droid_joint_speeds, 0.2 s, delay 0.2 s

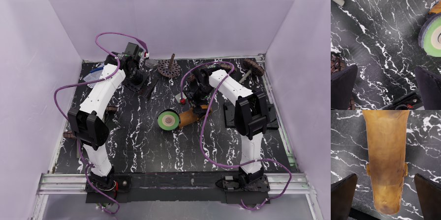R joints 24 117 99 -73 -30 -90, 332 -98 91, -22 44 -87, 91 42 -2, 86. L joints -21 107 111 -75 8 13, 354 151 207, 26 -27 -93, -59 -80 7, 86. Camera -175 19 951, 51 3 -86, 0 -100 -3

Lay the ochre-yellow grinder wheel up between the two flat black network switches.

[0.00, 0.00, 0.00, 0.00, 0.00, 0.00, 0.01, 0.00, 0.00, 0.00, 0.00, 0.00, 0.00, 0.00]
